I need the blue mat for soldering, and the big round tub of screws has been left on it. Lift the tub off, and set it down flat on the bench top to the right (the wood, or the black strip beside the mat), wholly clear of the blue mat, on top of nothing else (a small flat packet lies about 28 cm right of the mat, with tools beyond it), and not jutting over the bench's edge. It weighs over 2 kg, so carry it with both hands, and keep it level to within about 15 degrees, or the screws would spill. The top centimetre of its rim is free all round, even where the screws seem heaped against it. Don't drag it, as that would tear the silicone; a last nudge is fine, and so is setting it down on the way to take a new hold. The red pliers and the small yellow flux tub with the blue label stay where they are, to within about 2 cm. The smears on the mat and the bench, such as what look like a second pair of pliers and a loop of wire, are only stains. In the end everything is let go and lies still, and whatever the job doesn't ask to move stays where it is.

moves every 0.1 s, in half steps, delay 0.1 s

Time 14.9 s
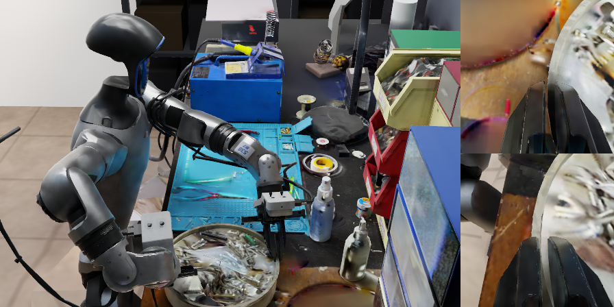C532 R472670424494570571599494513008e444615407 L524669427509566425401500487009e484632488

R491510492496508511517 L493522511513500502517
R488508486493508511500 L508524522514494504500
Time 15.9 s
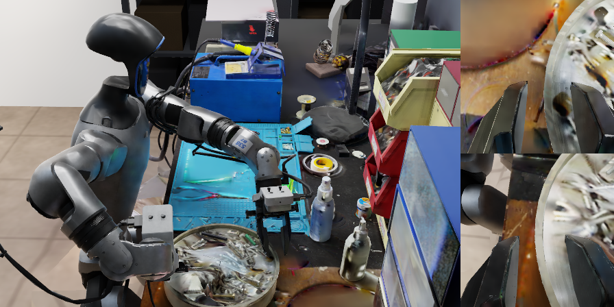C532 R472664423497572569600500505028e438612408 L524665428510569428401501487028e485630490

R548450498484526500500 L484444509489504499500
R537472500489514499500 L475470495491506502500
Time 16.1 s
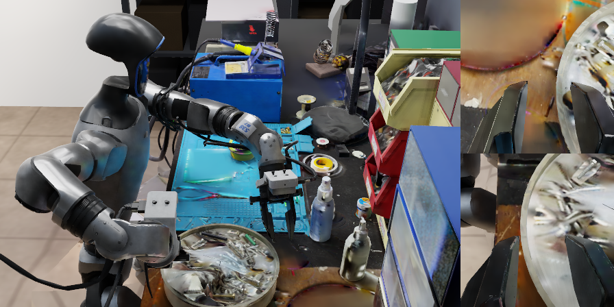C532 R475659422502575566600500496028e434610409 L525659431512567427401501486028e489629495

R521484500495506497500 L485480492493504501500
R510492502 L494488492494502500500
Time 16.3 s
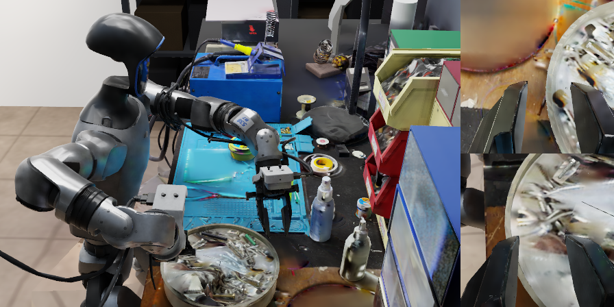C532 R478657422505578563600501491028e434610409 L523657431510566426401501487028e490629497

R507494502 L498488494
R505494503 L498488494
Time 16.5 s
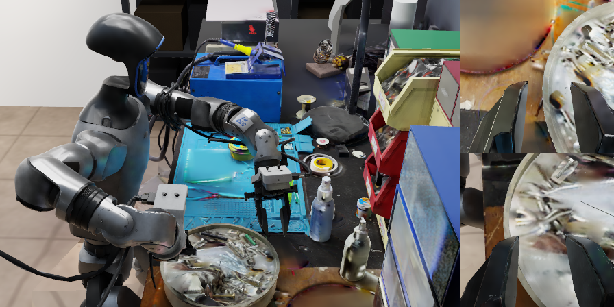C532 R478657422505578563600501491028e434610409 L523657430510566426401501488028e490629497

R505494503 L499488496
R505496503 L500490497
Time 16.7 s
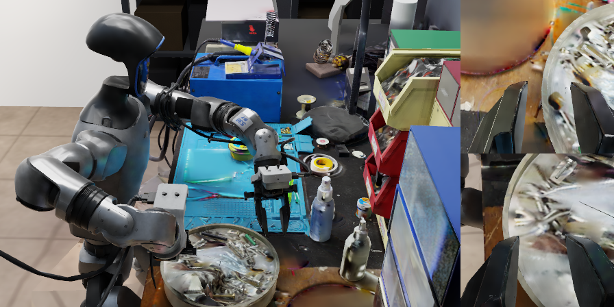C532 R478657422506578563600500491028e434610409 L523657430510566425401501488028e491629498

R504498502 L500494497
L502496499
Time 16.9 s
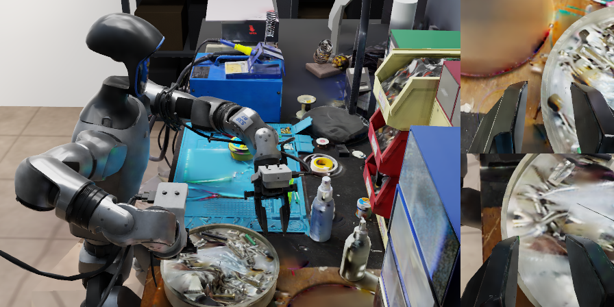C532 R478656422506578563600500491028e434610409 L522656430510565425401500488028e491629498

hold
hold
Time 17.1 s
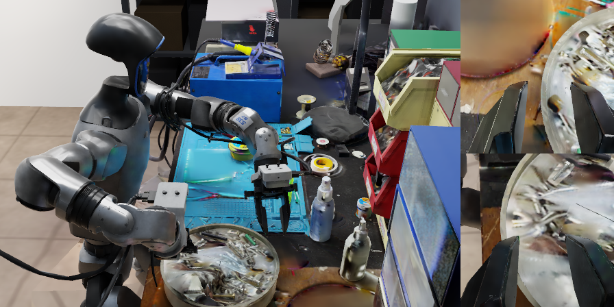C532 R478656422506578562600499491028e434610409 L523656430510565424401500487028e491629498

hold
hold
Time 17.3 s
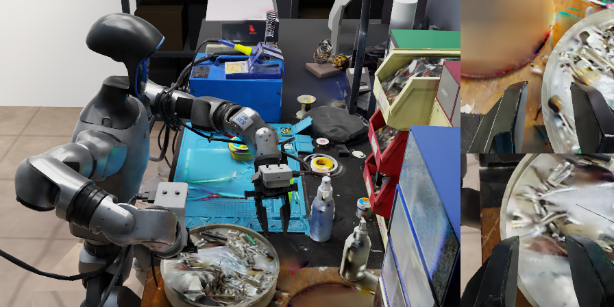C532 R478656422506578563600499491028e434610409 L523656430510565424401500487028e491629498

hold
hold
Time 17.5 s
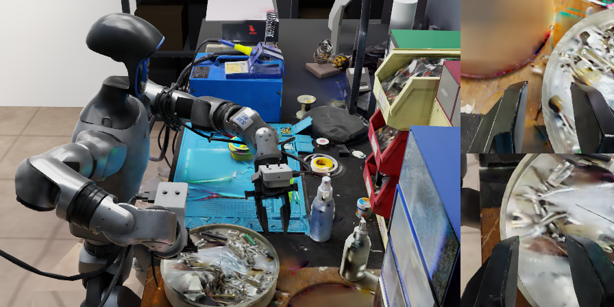C532 R478656422506578563600499491028e434610409 L523656430510565424401501487028e491629498

hold
hold
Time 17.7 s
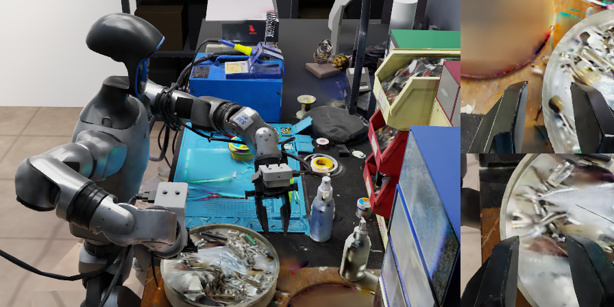C532 R479656422506578563600499491028e434610409 L523656430510565424401501487028e491629498

hold
hold
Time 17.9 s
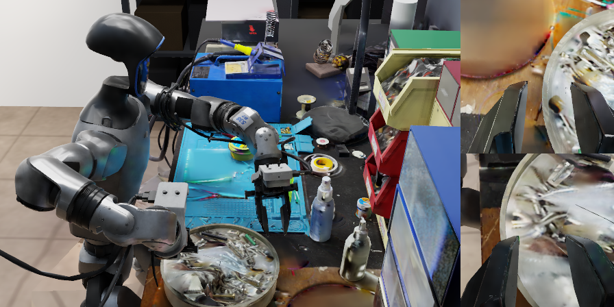C532 R479656422506578563600499491028e434610409 L523656430510565424401501487028e491629498

hold
hold
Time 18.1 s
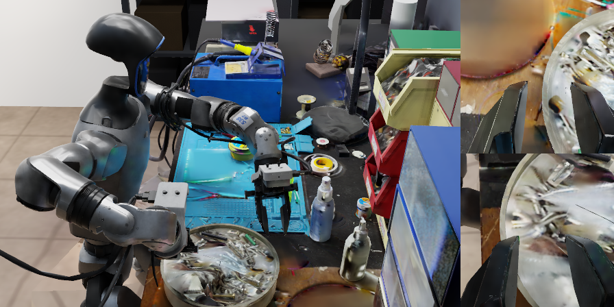C532 R479656422506578563600499491028e434610409 L523656430510565424401501487028e491629498

hold
hold
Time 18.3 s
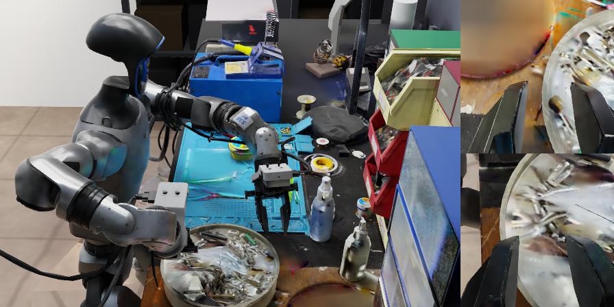C532 R479656422506578563600499491028e434610409 L523656430510565424401501487028e491629498

done
